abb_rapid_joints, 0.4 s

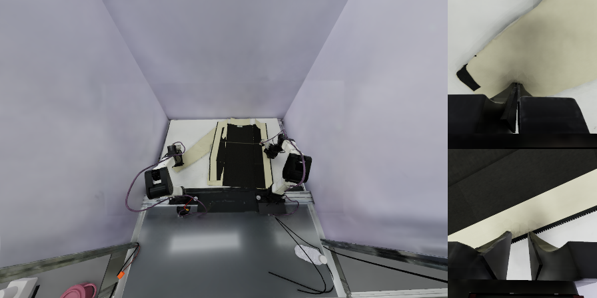R joints -14 95 62 -48 -24 -72, 312 -343 67, 24 35 -90, 87 -50 4, 25. L joints 12 81 37 -20 -1 1, 267 368 26, 43 11 -90, 21 -98 -3, 0. Camera -153 16 959, 51 0 -86, -1 -100 -1
T_ROB_R: MoveAbsJ [-14.1,94.7,62.5,-48.1,-23.7,-72.3], vmax, fine, tool0;
T_ROB_R: g_MoveTo 24.7;
T_ROB_L: MoveAbsJ [12.2,81.0,37.2,-20.0,-1.1,1.1], vmax, fine, tool0;
T_ROB_L: g_MoveTo 0.0;

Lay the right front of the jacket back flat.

T_ROB_R: MoveAbsJ [-12.7,95.3,56.9,-42.4,-23.2,-70.5], vmax, fine, tool0;
T_ROB_R: g_MoveTo 25.3;
T_ROB_L: MoveAbsJ [12.0,82.0,36.6,-21.3,0.3,0.8], vmax, fine, tool0;
